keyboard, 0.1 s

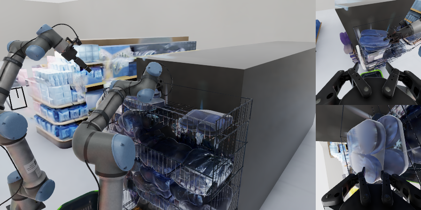R -110 378 1330, -30 65 70, 26 76 -59, 47. L -398 226 1341, 62 72 31, 45 0 -89, 87. Camera 1648, 0 31 95, 100 0 0

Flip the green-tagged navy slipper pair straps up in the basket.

R> r11 s1 i2 j1 x40
